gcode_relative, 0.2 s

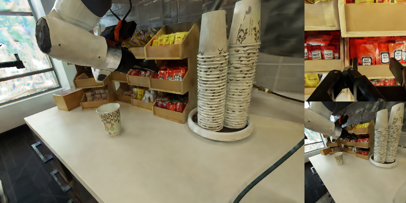R 627 -123 230, 91 -1 -41, -1 -100 0, 56. Camera 206 -510 342, 67 63 -39, 65 -75 -11

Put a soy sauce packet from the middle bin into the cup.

G91 G1 X12.2 Y2.3 Z-6.5 A0.1 B0.3 C-0.4 S56.9
